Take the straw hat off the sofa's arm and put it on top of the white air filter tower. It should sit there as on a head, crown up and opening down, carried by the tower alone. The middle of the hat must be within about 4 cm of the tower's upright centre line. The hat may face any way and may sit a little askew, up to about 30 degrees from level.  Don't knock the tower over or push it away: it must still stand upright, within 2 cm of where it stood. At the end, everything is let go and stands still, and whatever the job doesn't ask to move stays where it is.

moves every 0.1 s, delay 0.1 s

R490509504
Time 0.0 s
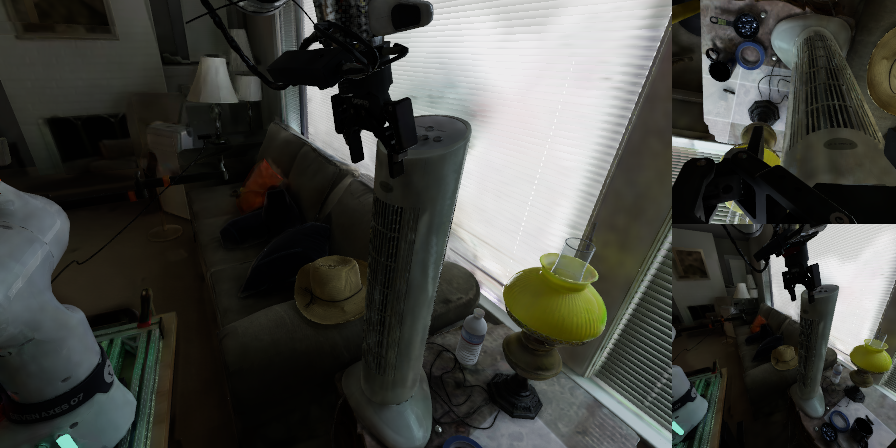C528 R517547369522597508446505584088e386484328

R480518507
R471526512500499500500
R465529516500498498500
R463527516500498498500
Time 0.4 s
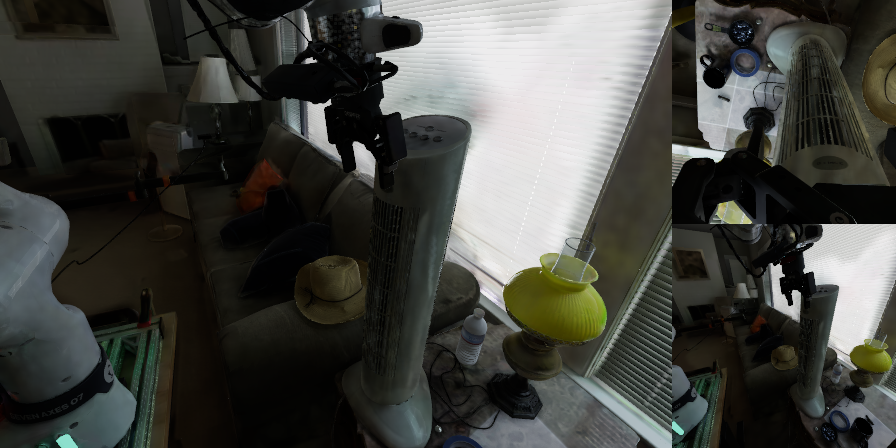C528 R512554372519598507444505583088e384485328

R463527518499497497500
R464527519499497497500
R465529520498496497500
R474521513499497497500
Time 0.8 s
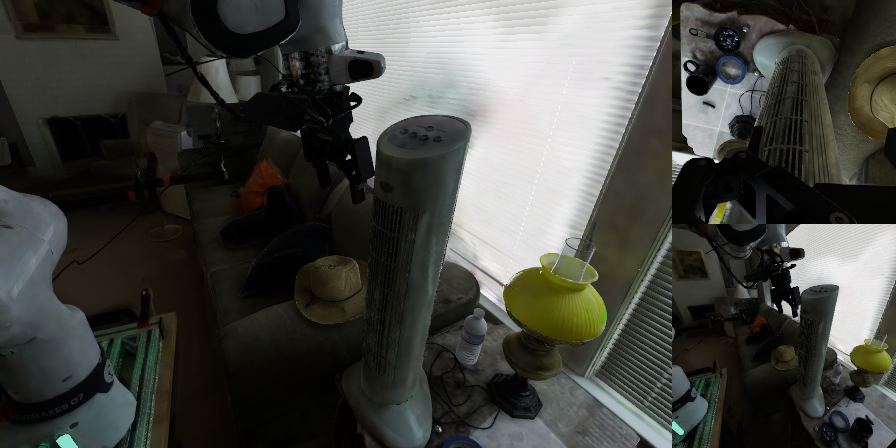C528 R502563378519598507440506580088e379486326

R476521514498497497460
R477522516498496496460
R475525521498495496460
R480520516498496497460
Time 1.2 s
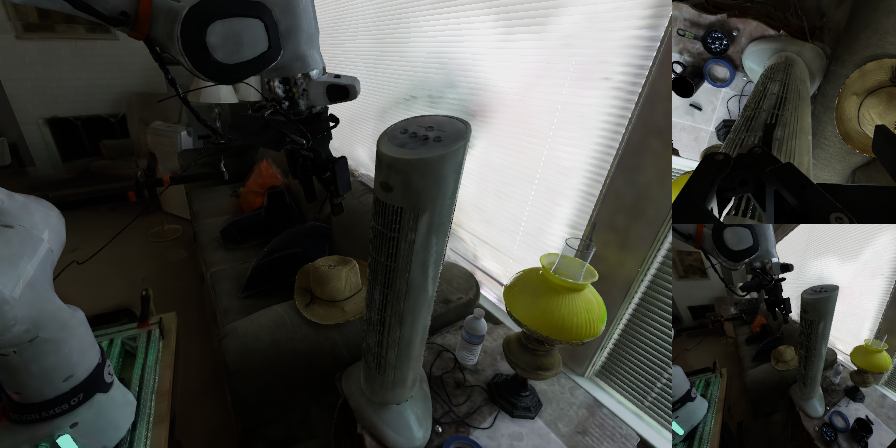C528 R494572385519598506436508576059e377486326

R480520518498496497470
R481521520498495497480
R479525524497494496490
R484519519498496497500
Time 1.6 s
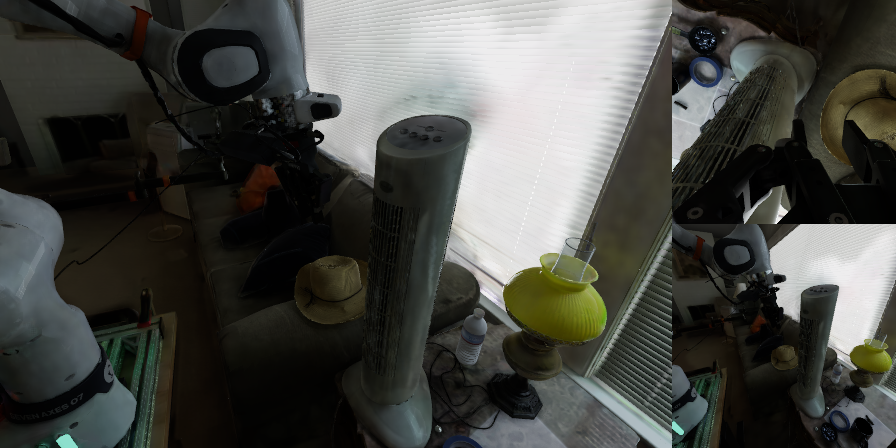C528 R489578391520598505432510572033e377486326

R485521520497496497500
R487523523497495497500
R486528528496494497500
R490523523497495498500
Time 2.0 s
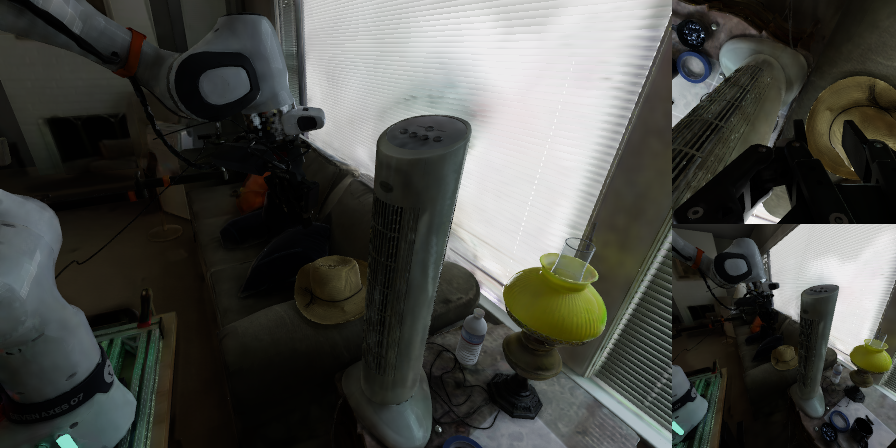C528 R483586399521598503427514567033e378486328

R490524525497495498500
R491525527497494498500
R489528531496493498500
R491522525497495498500
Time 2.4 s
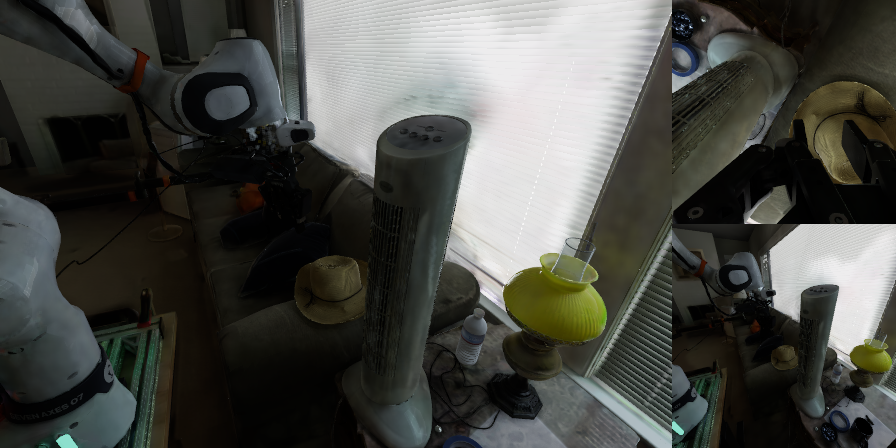C528 R480592406522598502423516562033e382485331

R492524527497495498500
R493524529497494498500
R492527534496493498500
R494521529497495499500
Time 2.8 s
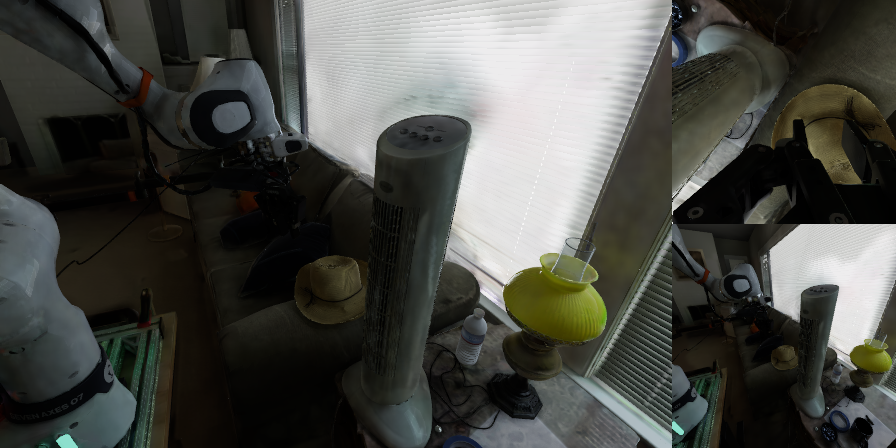C528 R476600413523597499420520556033e387484336

R495522532497495499500
R496522535497494499500
R495526540497493499500
R498520533498495499500
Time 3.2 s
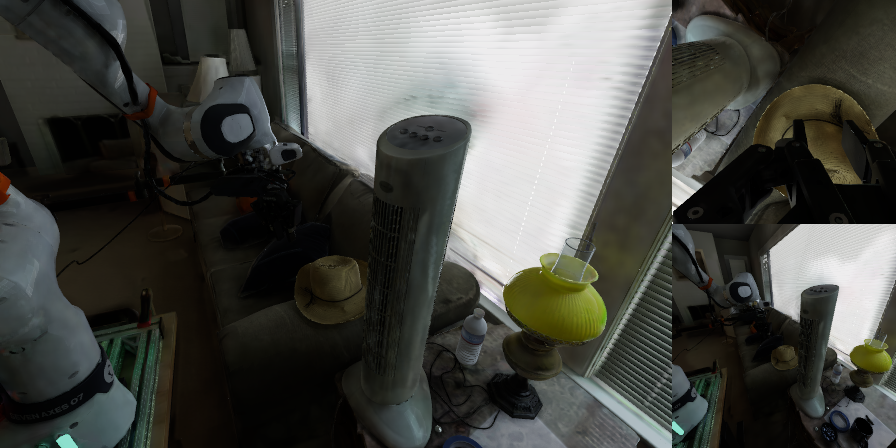C528 R473607421524597497416522549033e394484342

R498522535498495500500
R499524537498494499500
R498527541497493499500
R499522534498495500500
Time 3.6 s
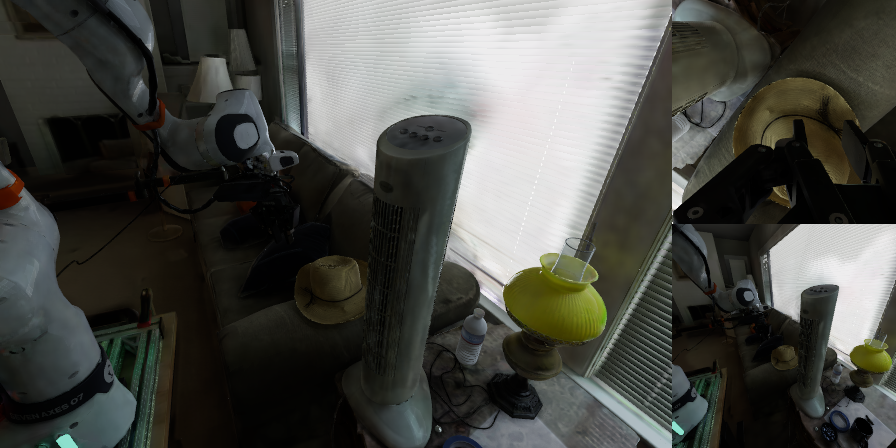C528 R470614429526597496413525542033e402485348

R499524536498495500500
R500525539498495500500
R498528543498494499500
R498522536498495500500
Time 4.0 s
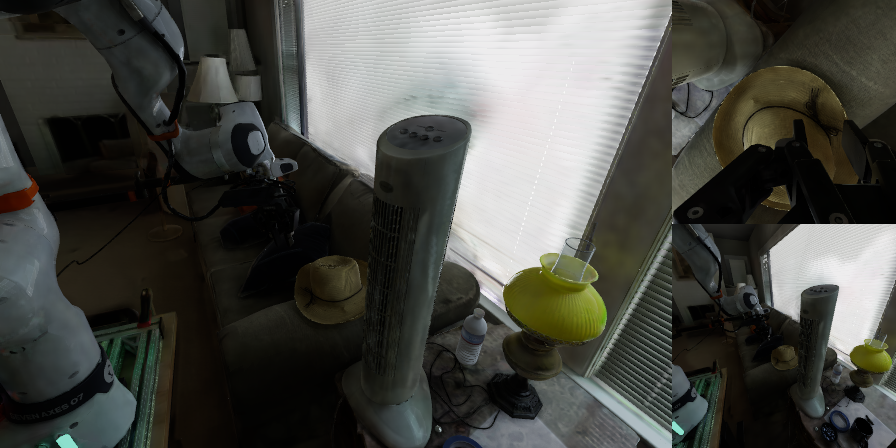C528 R469622440526596495410526535033e413488357

R498524536498495500500
R500525537497495499500
R500528540496494499500
R501522532497496499500
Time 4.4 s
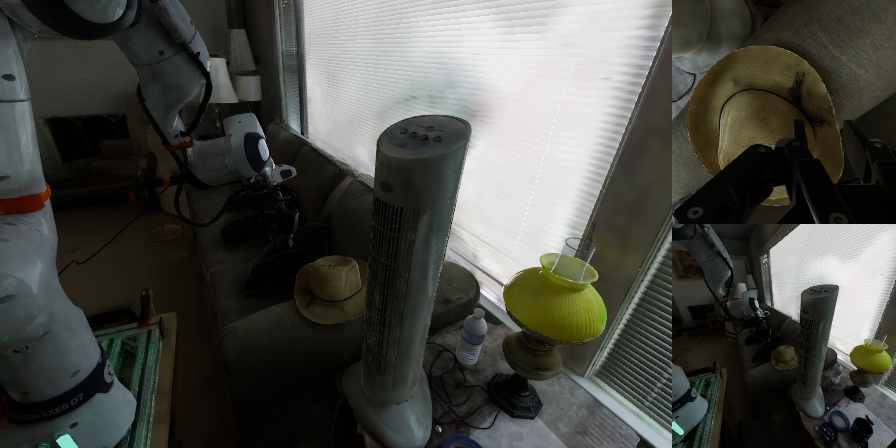C528 R467628448526596495408527529033e421492363

R502524533496496499500
R504526534496496498500
R504529538496495498500
R504523532497497498500
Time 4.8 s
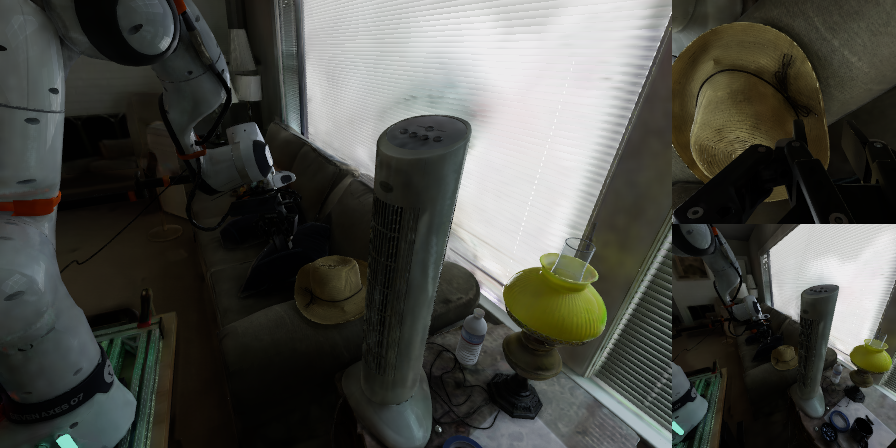C528 R465636457527596494406527522033e427498371

R505526533497497498500
R506527533496497498500
R506527534496497497500
R506524531497497497500
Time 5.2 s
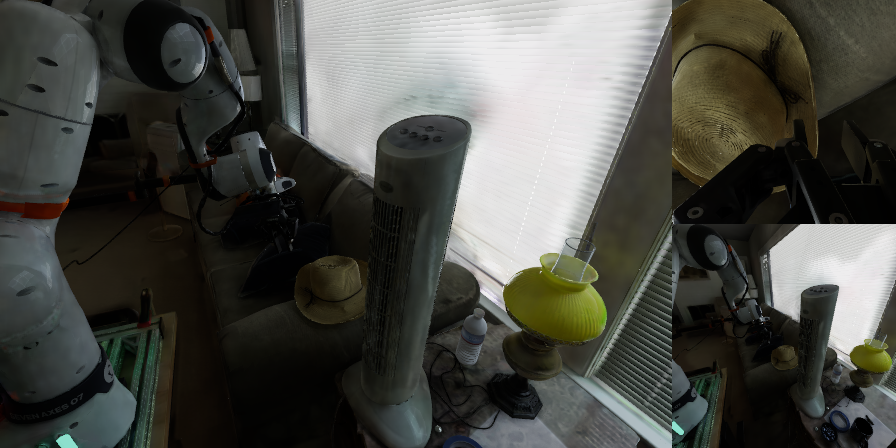C528 R464644466527596493405528517033e432506380

R506522528498498498500
R507519524
R508515520498500497500
R509512517498501497500
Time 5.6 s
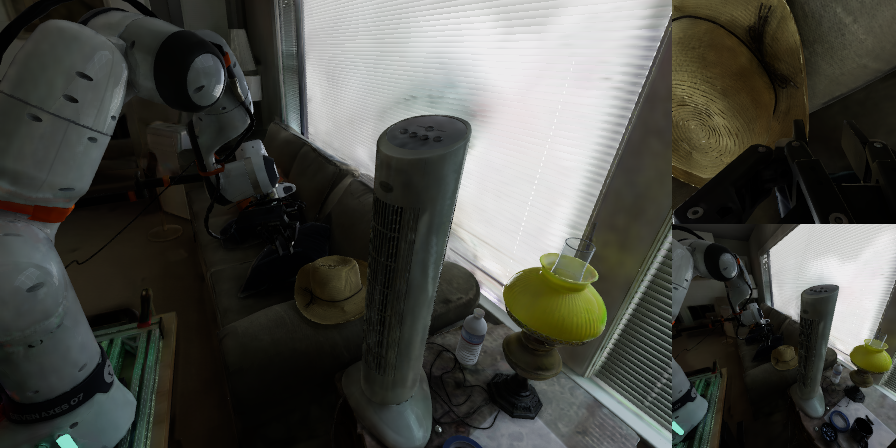C528 R464650472527596493405528515033e434512385

R508510515499501497500
R507508513499501497500
R507507512499501497500
R507506511499501497500
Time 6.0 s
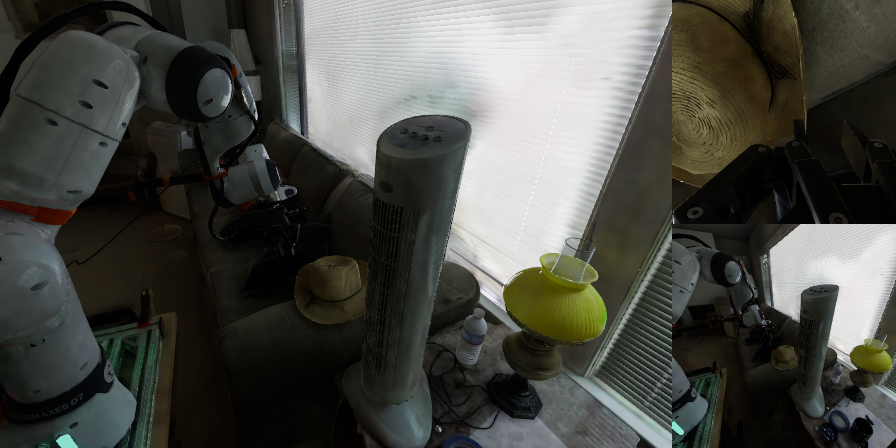C528 R464653474527596492405528514033e435515388

R507506511499501497500
R507505509499501497500
R506503507499501497500
R506501505499501497500
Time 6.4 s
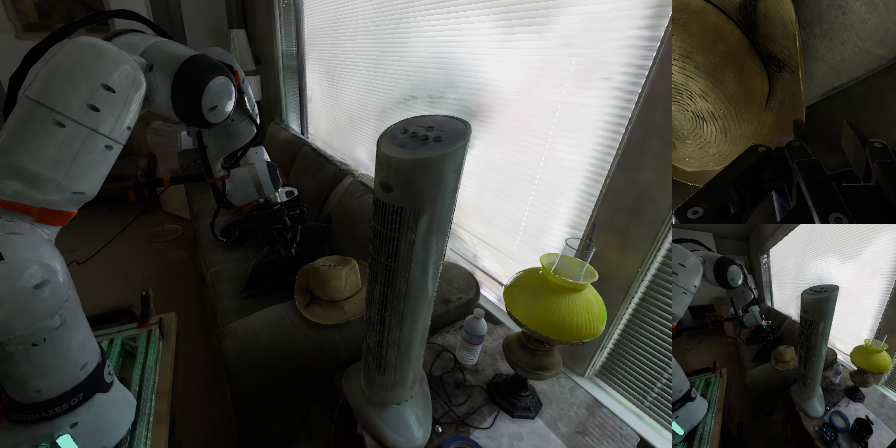C528 R464655476527596492405528514033e436517389

R507499504499501497500
R507498503499501497500
R507498502499501497500
R505499502
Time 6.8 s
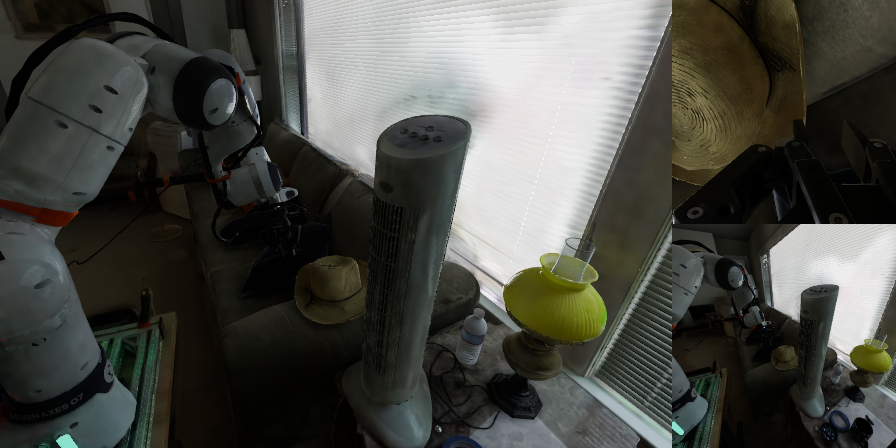C528 R465655477528596492405529514033e436518390

R503500502
hold
hold
hold
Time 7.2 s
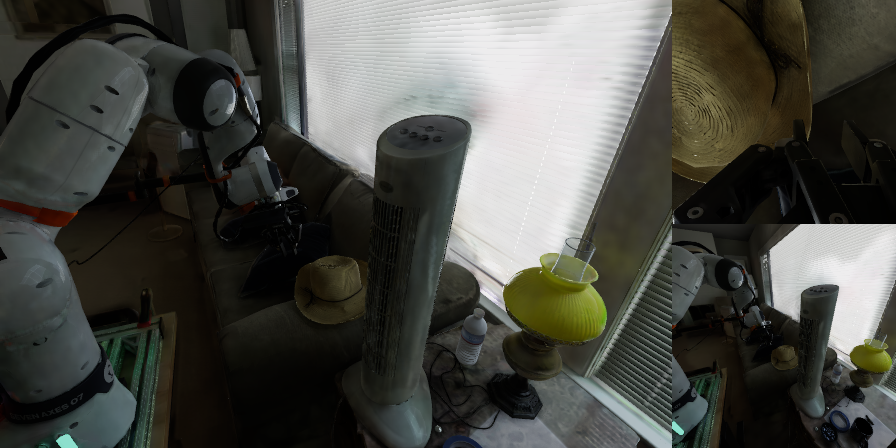C528 R466655477529595491406530515033e435519391

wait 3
R503510498
R507521496
R511534495
R512544497501499502500
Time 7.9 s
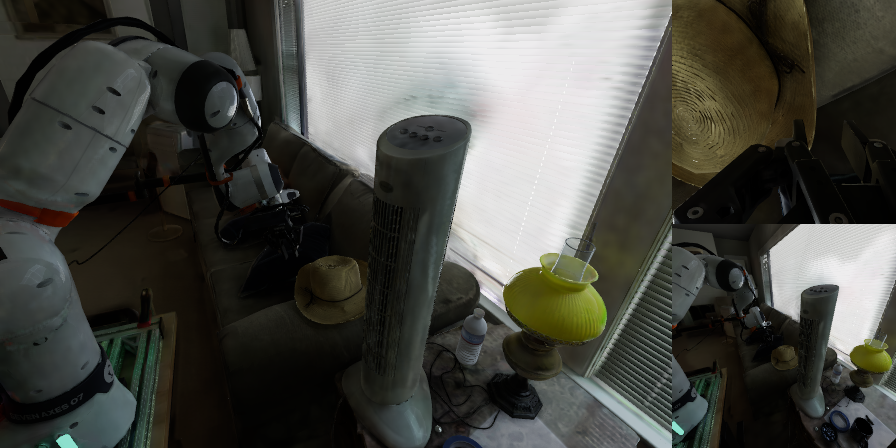C528 R469660475530595489406531514033e437522392

R509537501
R509539503502499502500
R510539504
R509538505
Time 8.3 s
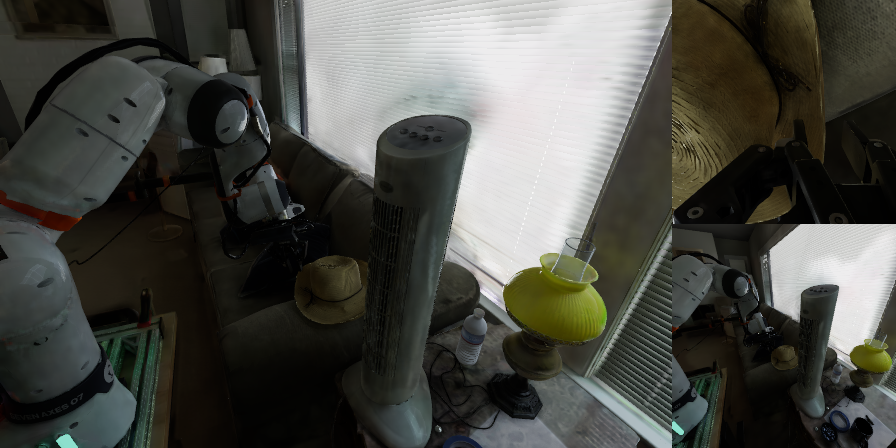C528 R472670473529595489406531514033e439528395

R508536505
R506530506
R505523506503500501500
R503514507503500501466
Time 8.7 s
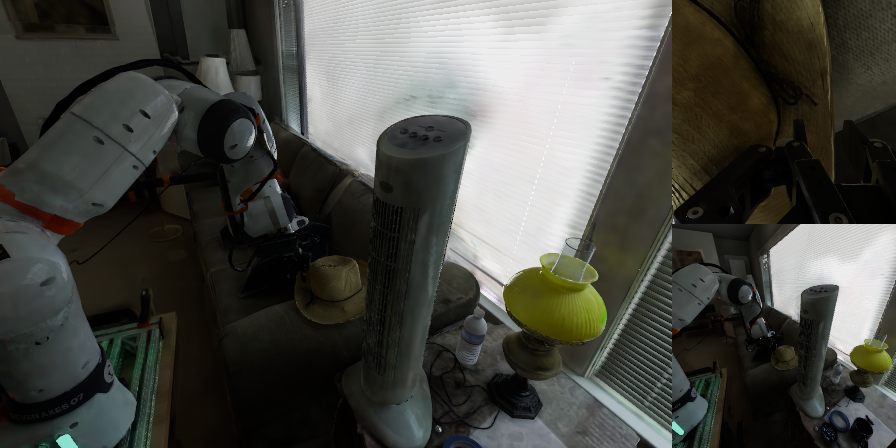C528 R474680472529595489406530514033e441534397

R501507507503500501466
R501503506502499501470
R500501506502499501480
R499501505502499501490
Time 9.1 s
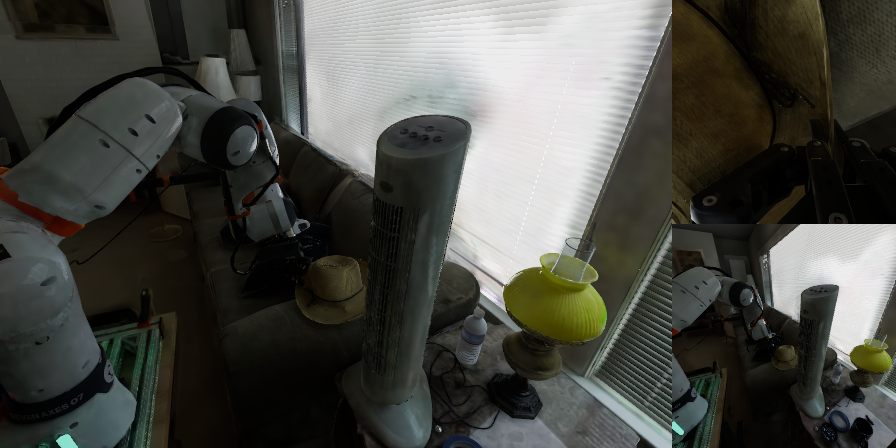C528 R475681473529595489406530514008e441536398

R499501504502499501492
R499502502502499501493
R499502501501499501493
R498502500
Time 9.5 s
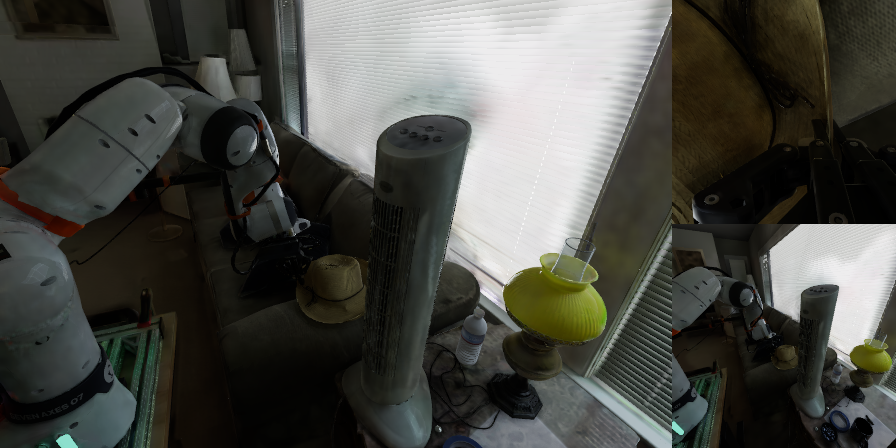C528 R475681474529595491406530514007e441536398

R498501499
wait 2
R497488497
R496475495
R495454492500501501493
R494434488500502501493
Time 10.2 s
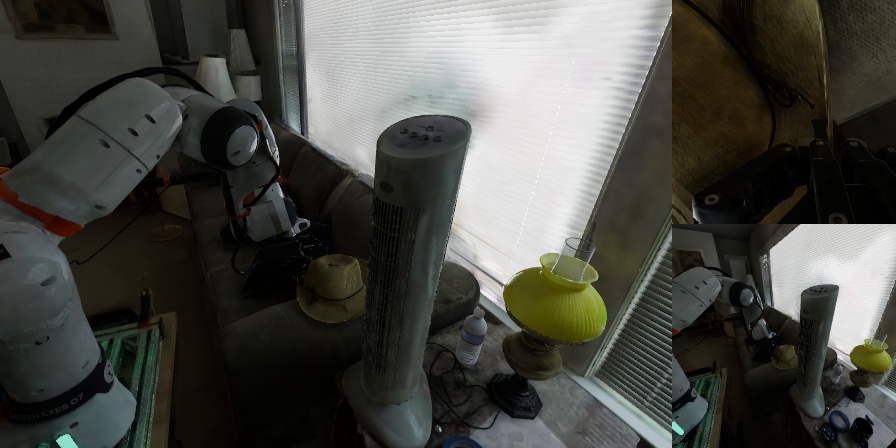C528 R474680475529596492405529514007e441534397

R493416485500505501493
R495429481499505500493
R495426477498506500493
R493424475498508500493
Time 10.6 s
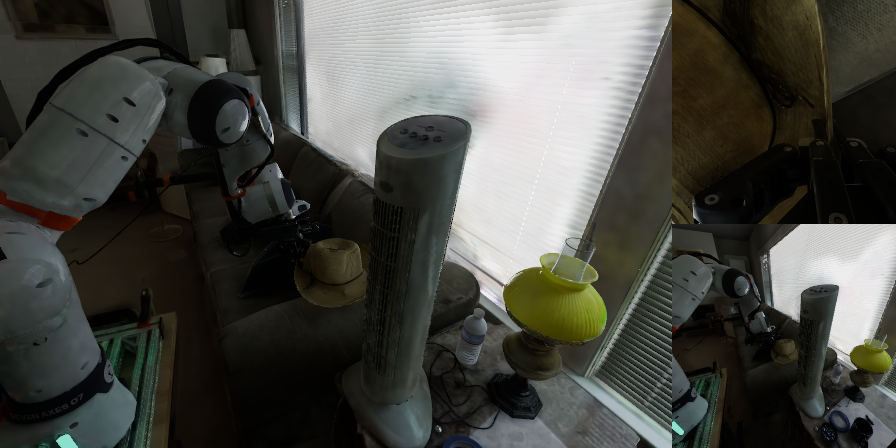C528 R474662477528596495406528519006e439523392

R492418476498510501493
R494434477497508500493
R495430477498508500493
R494428478498509500493
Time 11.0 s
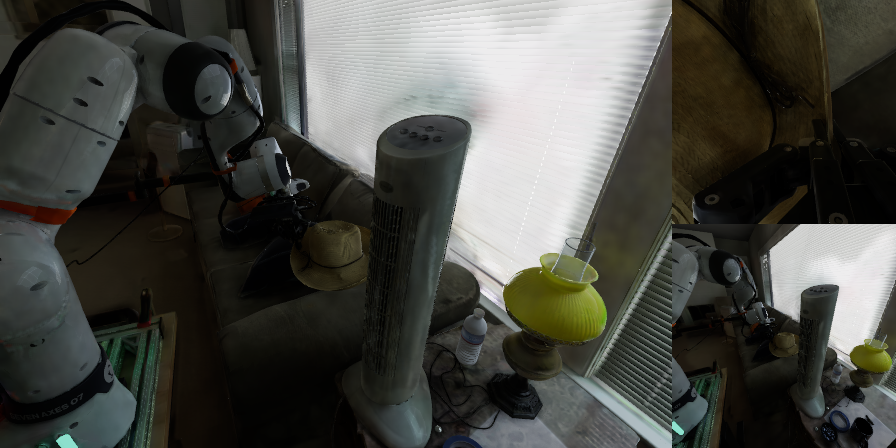C528 R473642476527596495408527528006e434511384

R495420479499511501493
R495413480500513501493
R495433479499510500493
R495433478499510500493
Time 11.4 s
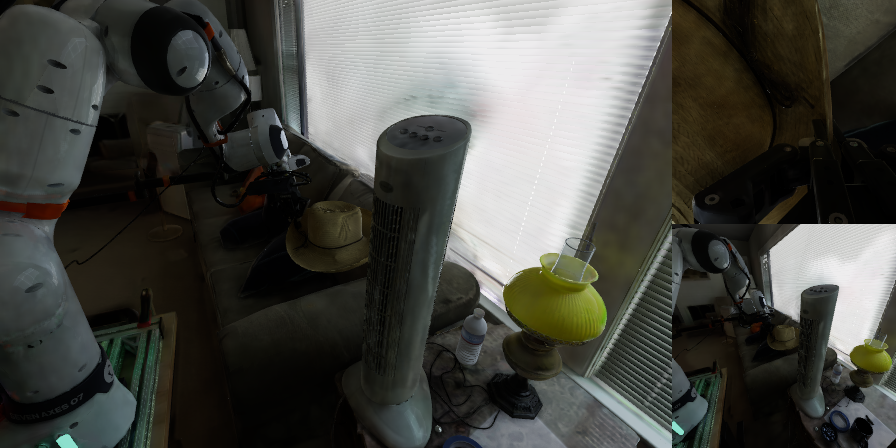C528 R473623477526596496411526538006e429503378

R494433478499511501493
R496425480500513501493
R497417482500514501493
R498412484501515501493
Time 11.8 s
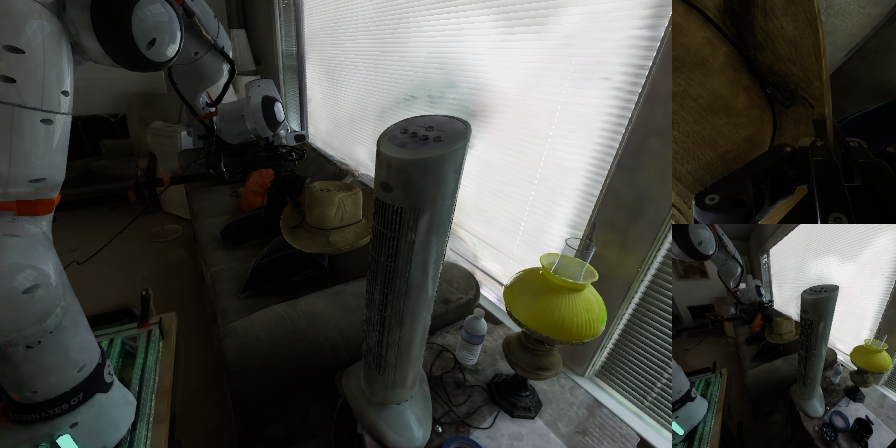C528 R474605475525597496415524547006e423497372

R497411485501516501493
R498413486501516501493
R498415486501517502493
R498417487502517502493
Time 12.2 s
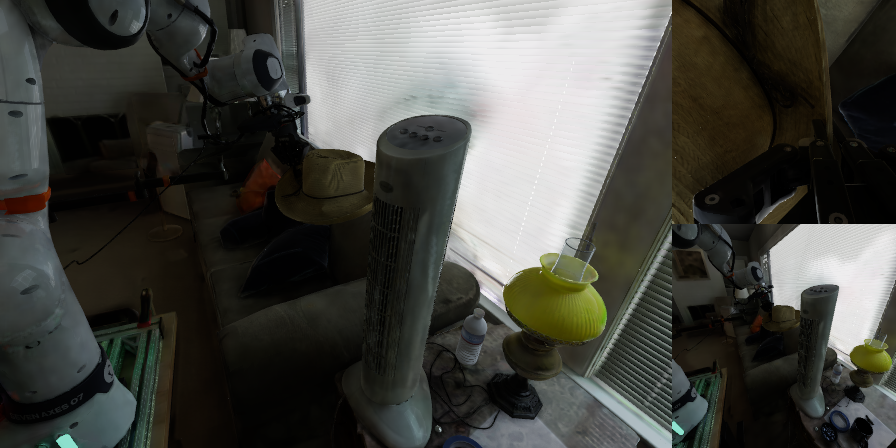C528 R475581474525597496423522559006e418492366

R498417487502517502493
R498418486502516502493
R498418486502516503493
R500419483502516503493
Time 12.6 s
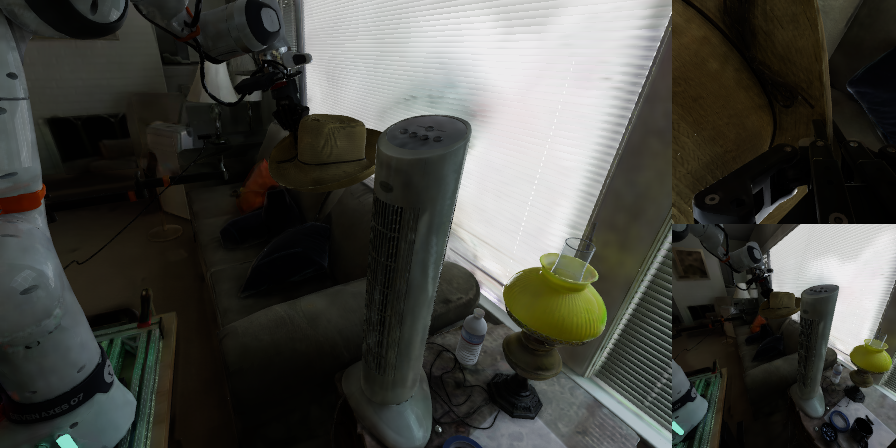C528 R477557473525597497432520570006e415490363

R503420480502515503493
R507429477502514504493
R509437475501512504493
R505458479500509504493
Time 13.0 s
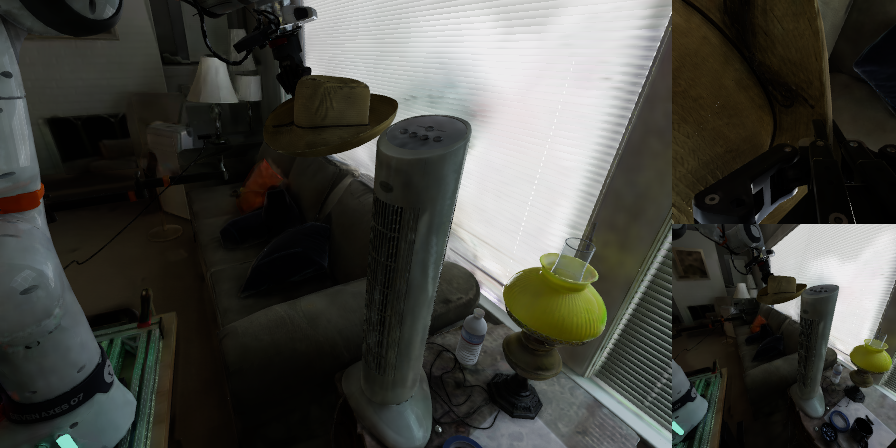C528 R481534468525597497442517579006e415490363

R499476485500506504493
R493490491499504504493
R491497493498503504493
R491497493498502504493
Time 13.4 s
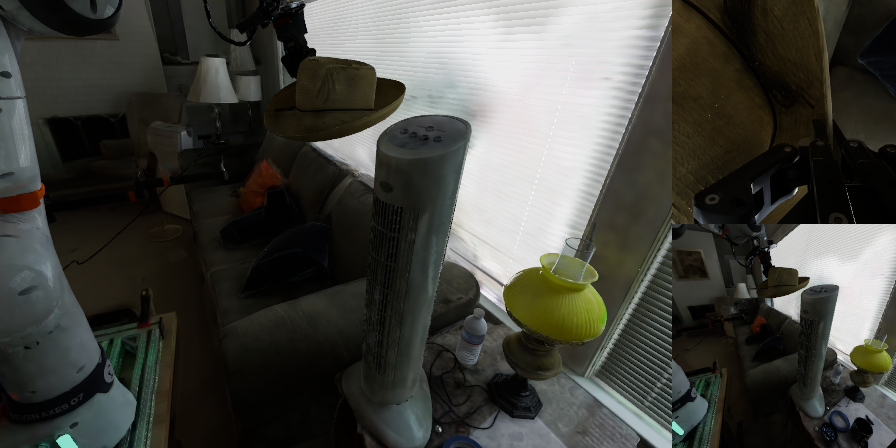C528 R483531467524597498443516581006e415490362

R491497493498502504493
R492496495499502503493
R494496497
R497498499
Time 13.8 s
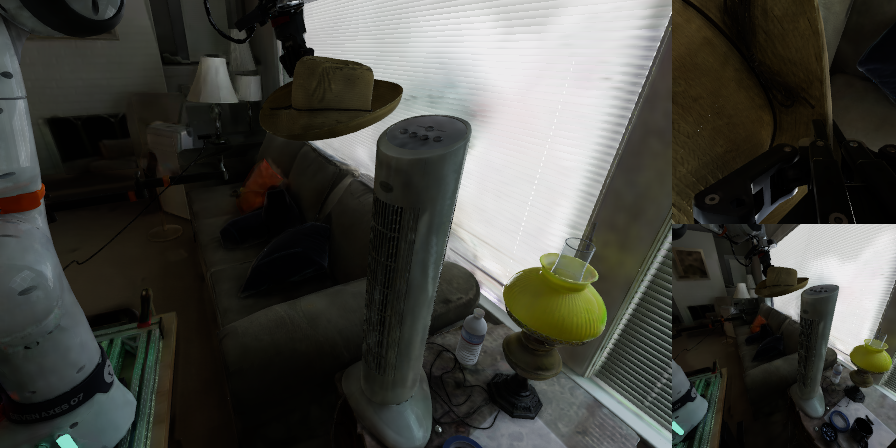C528 R481530465522598496444516581006e415490363

hold
hold
hold
hold
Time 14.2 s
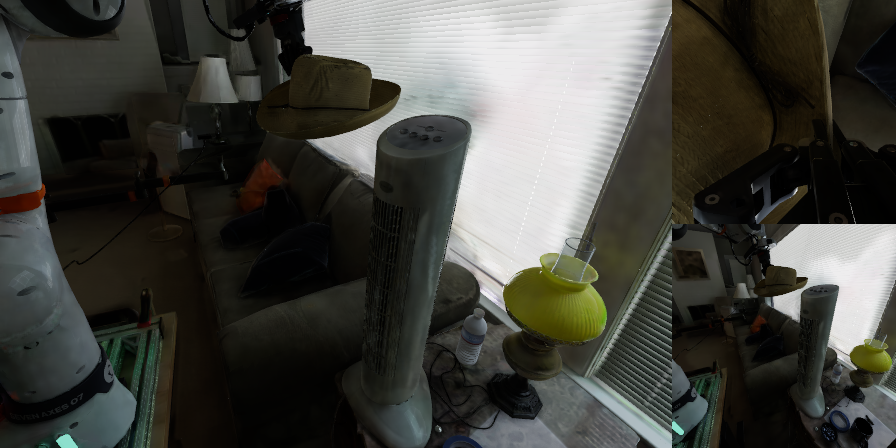C528 R480530465521598496444515582006e415490363

hold
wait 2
R502487498
R504476496500501499493
R514467488
